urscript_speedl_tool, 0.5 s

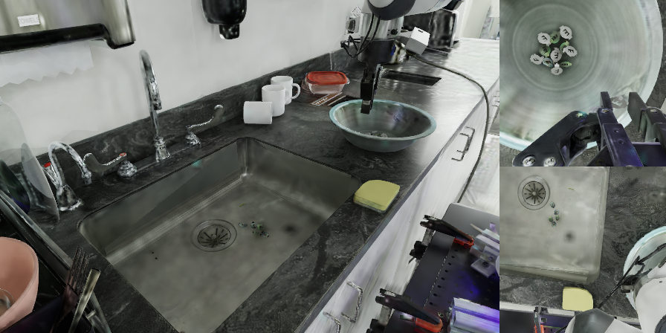R 284 299 767, 0 100 1, -46 1 -89, 21. Camera 572, -2 52 86, 100 3 0

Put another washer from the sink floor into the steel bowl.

speedl(in_tool([0.024, -0.057, 0.092, 0.00, 0.00, -0.10]), a=5)
rq_move(255)
